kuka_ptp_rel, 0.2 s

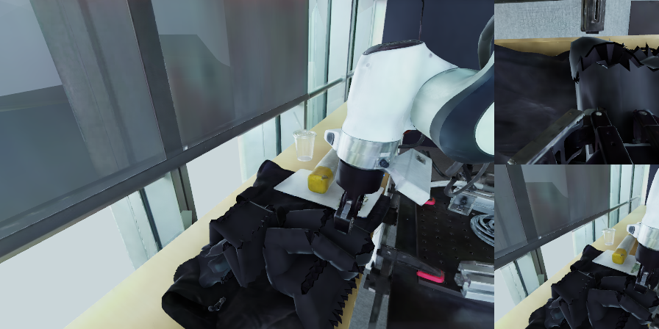R joints 30 15 -9 -150 -5 172 26, 423 159 99, 11 0 -99, -1 100 0, 22. Camera 341 578 444, 54 -73 -41, -82 -56 -9

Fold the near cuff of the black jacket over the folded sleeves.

PTP_REL {A1 -0.07, A2 0.03, A3 0.07, A4 0.05, A5 -0.10, A6 0.02, A7 0.06}
GRIP(0.2)
